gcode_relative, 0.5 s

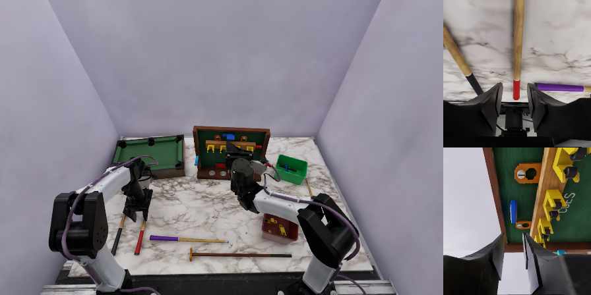R 458 -53 253, 100 -7 -1, -1 -2 -100, 30. L 262 308 52, -8 1 -100, 5 -100 -1, 37. Camera -96 -5 840, 68 -2 -73, -2 -100 1

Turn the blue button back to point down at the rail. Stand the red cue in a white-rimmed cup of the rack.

T1 G91 G1 X0.3 Y0.0 Z0.0 A0.0 B0.0 C0.0 S29.9
T2 G91 G1 X0.1 Y0.6 Z-0.6 A0.4 B0.6 C-0.1 S36.6
